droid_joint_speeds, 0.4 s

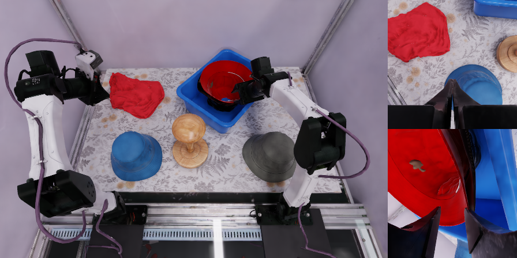R joints 13 108 90 -41 -4 85, 453 -152 158, 51 18 -84, -80 -27 -54, 34. L joints 19 83 94 -63 44 38, 339 321 314, 66 -48 -58, -58 -81 1, 0. Camera -123 12 859, 51 2 -86, 0 -100 -2

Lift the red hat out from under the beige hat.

[0.01, 0.07, 0.09, -0.03, 0.00, 0.01, 0.62, 0.00, 0.00, 0.00, 0.00, 0.00, 0.00, 1.00]
